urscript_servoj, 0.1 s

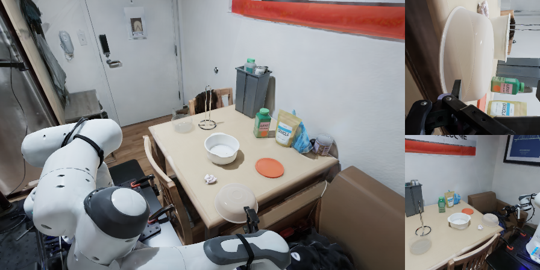R joints -100 87 53 -89 -3 109 -34, 464 -280 93, 39 88 -29, 13 25 96, 88. Camera 56 -615 847, 43 70 -58, 85 -53 0
servoj([-1.7414, 1.5171, 0.9272, -1.5579, -0.0501, 1.9020, -0.5955])
rq_move(0)

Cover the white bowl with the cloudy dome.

servoj([-1.7035, 1.5260, 0.9007, -1.4845, -0.0138, 1.8570, -0.6395])
